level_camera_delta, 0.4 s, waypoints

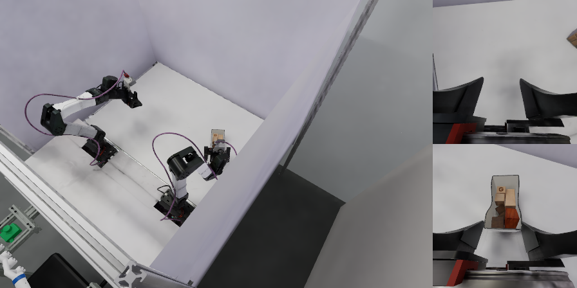R -1 1244 712, -1 31 95, 100 5 -1, 90. L -476 1120 999, 67 55 50, 63 -7 -77, 91. Camera 1301, 0 85 52, 100 0 0

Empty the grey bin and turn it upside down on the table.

R507514538504502495500
